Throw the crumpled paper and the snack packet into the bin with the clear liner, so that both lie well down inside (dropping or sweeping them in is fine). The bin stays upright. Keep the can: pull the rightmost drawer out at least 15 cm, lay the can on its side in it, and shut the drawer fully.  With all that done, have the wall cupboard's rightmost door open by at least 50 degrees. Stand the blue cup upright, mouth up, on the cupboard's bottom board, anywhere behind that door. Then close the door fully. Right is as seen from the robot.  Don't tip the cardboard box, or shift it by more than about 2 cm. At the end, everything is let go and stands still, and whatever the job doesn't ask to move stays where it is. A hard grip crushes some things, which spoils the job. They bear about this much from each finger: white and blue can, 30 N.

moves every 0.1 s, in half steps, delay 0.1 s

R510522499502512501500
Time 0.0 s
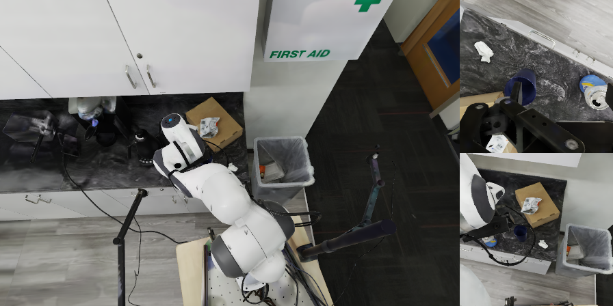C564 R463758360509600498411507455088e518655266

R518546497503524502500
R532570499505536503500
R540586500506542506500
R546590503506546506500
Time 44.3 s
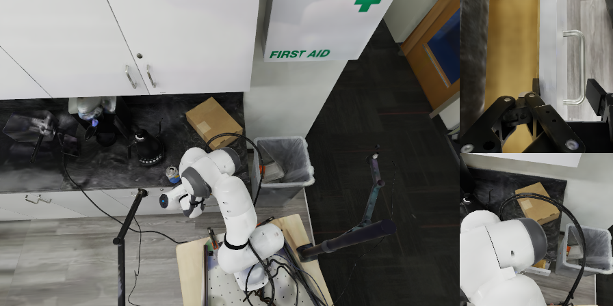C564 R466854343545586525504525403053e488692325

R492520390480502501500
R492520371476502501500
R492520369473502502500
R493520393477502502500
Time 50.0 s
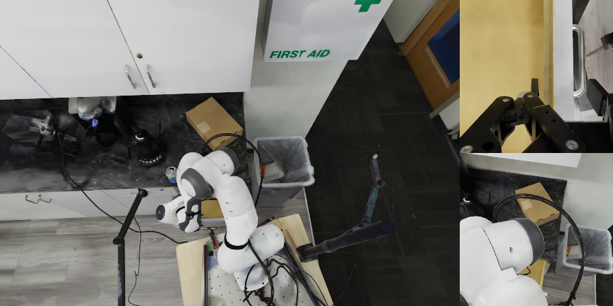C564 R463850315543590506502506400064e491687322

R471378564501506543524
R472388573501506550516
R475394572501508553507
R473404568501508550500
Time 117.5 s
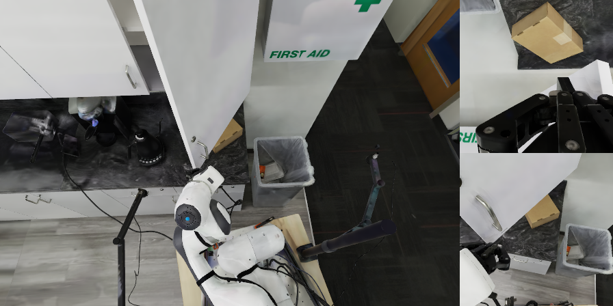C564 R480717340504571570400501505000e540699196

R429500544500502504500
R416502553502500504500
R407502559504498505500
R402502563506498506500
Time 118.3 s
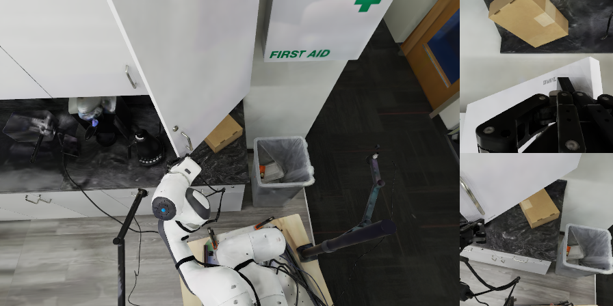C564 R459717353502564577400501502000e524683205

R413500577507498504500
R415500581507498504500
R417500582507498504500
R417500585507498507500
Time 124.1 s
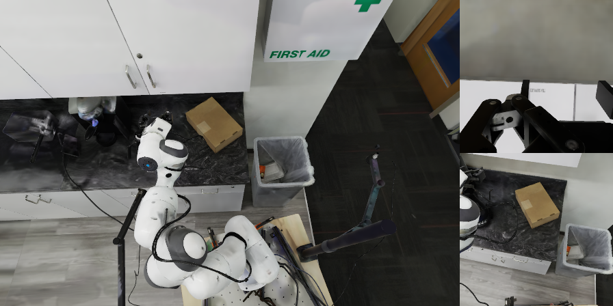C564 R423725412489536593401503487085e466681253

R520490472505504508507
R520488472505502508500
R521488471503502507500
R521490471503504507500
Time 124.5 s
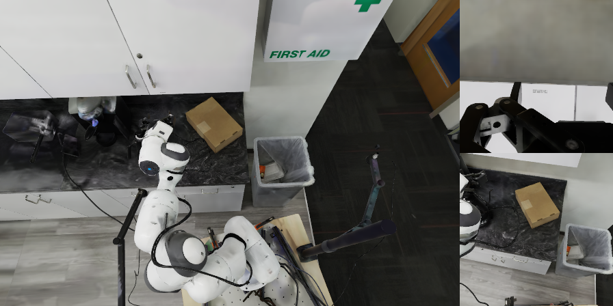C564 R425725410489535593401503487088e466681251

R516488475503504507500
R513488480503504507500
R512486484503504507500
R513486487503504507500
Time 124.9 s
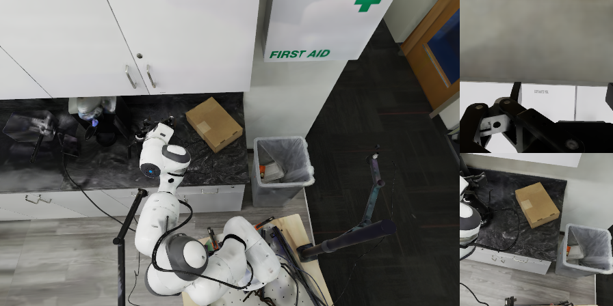C564 R425725408489536593401503487088e467681249

R512486489502504508500
R512488489502504508500
R509490489503502507500
R505494492
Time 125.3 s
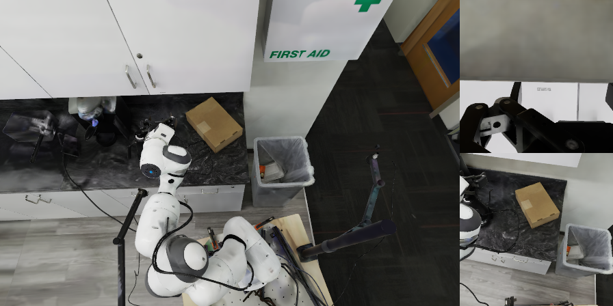C564 R427724407489535593401500488088e467681248

R503498495
hold
hold
hold
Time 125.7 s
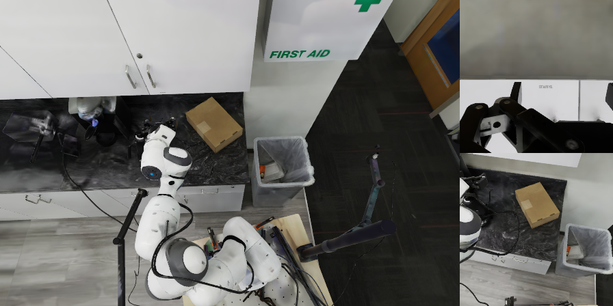C564 R427724406489534593401500488088e467682246

hold
hold
hold
hold
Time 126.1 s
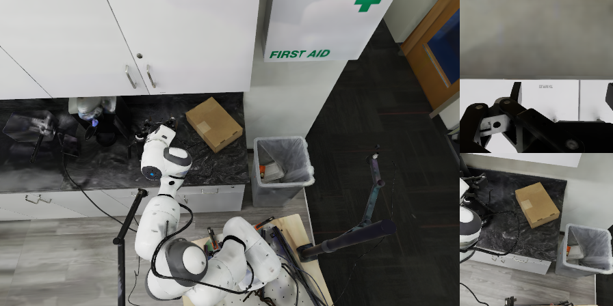C564 R427724406489534594401500488088e467682246

hold
hold
hold
hold
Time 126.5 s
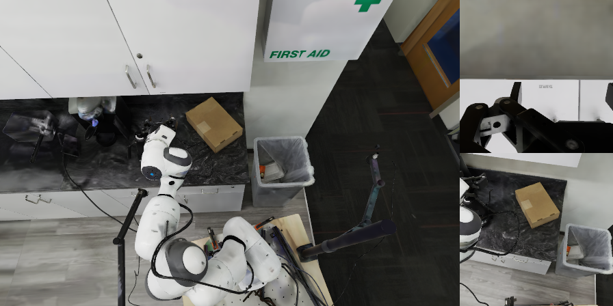C564 R427724406489534594401500488088e467682246

hold
hold
hold
hold
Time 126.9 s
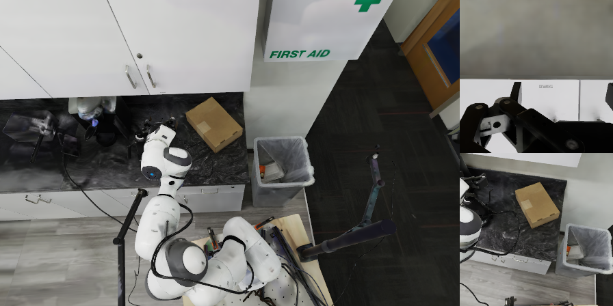C564 R427724406489534594401500488088e467682246

hold
hold
hold
hold
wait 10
done
